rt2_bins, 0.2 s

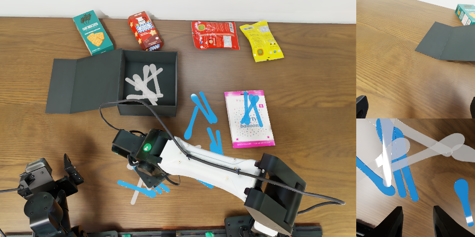R 173 24 88, -2 -4 -100, 52 -85 2, 28. L 211 304 135, 89 25 -39, 30 -95 8, 90. Camera 31 45 924, 33 -10 -94, -11 -99 7

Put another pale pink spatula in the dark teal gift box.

0 131 146 125 129 127 118 174 128 128 128 128 128 128 0
